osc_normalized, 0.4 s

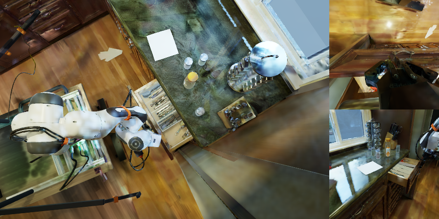R 421 -185 -85, 19 9 -98, -16 99 5, 20. Camera 498 -214 1247, 4 10 -99, 93 -37 0

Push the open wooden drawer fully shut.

[0.272, 0.047, -0.007, 0.067, -0.197, -0.007, 0.54]
